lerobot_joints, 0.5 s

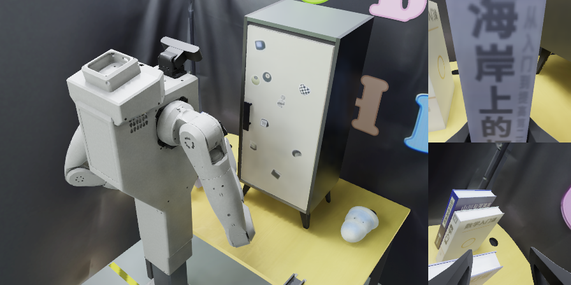R joints -3 -22 43 118 14 -24 11, 464 122 375, 67 72 -20, 70 -52 49, 55. L joints -26 24 -24 -96 10 -26 -19, 409 169 137, 99 -14 -1, -14 -99 0, 34. Camera -845 -986 1461, 63 53 -56, 64 -77 0
{"right_j1.pos": -3.2, "right_j2.pos": -22.4, "right_j3.pos": 43.5, "right_j4.pos": 118.5, "right_j5.pos": 13.8, "right_j6.pos": -23.7, "right_j7.pos": 11.1, "right_grip.pos": 61, "left_j1.pos": -26.4, "left_j2.pos": 24.1, "left_j3.pos": -23.6, "left_j4.pos": -96.5, "left_j5.pos": 10.5, "left_j6.pos": -26.5, "left_j7.pos": -19.2, "left_grip.pos": 38}

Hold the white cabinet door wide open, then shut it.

{"right_j1.pos": 9.7, "right_j2.pos": -27.9, "right_j3.pos": 35.0, "right_j4.pos": 131.4, "right_j5.pos": 10.6, "right_j6.pos": -17.8, "right_j7.pos": 2.6, "right_grip.pos": 62, "left_j1.pos": -26.4, "left_j2.pos": 24.1, "left_j3.pos": -23.6, "left_j4.pos": -96.5, "left_j5.pos": 10.5, "left_j6.pos": -26.5, "left_j7.pos": -19.2, "left_grip.pos": 0}
